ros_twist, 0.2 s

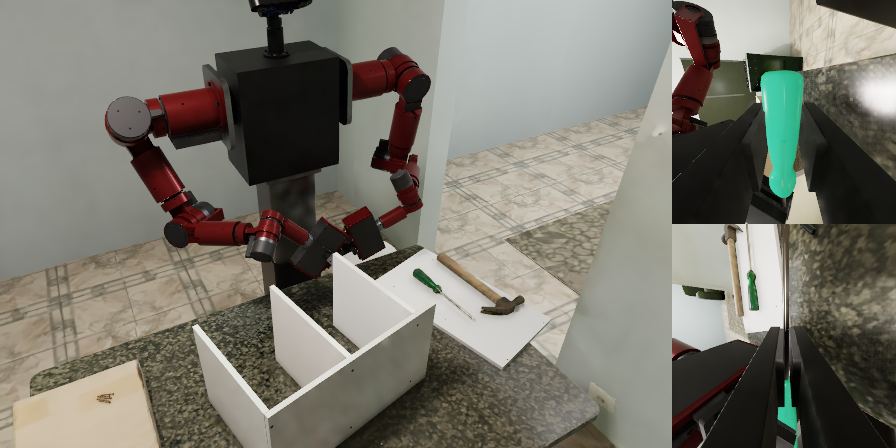R 305 45 136, 11 70 -71, 6 -72 -70, 3. L 228 50 127, -10 -93 -36, 1 36 -93, 20. Camera 1285 -494 1039, -73 38 -56, 46 89 0

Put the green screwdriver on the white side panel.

right_twist: {linear: {x: -0.001, y: -0.001, z: -0.003}, angular: {x: -0.05, y: -0.01, z: 0.01}}
right_gripper: {position: 0.024}
left_twist: {linear: {x: 0.000, y: 0.000, z: 0.000}, angular: {x: 0.00, y: 0.00, z: 0.00}}
left_gripper: {position: 0.000}
